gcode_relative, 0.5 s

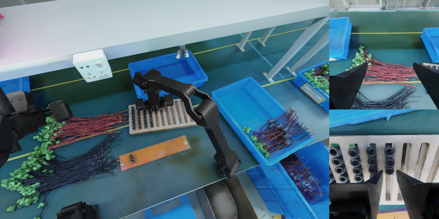R 377 -83 46, -3 -2 -100, -14 -99 2, 25. L 353 299 282, 75 -1 -66, -1 -100 1, 86. Camera 0 -16 715, 47 -15 -87, -30 -95 0

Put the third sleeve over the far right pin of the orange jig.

T1 G91 G1 X-0.6 Y0.2 Z-6.9 A0.1 B0.1 C0.2 S10.3
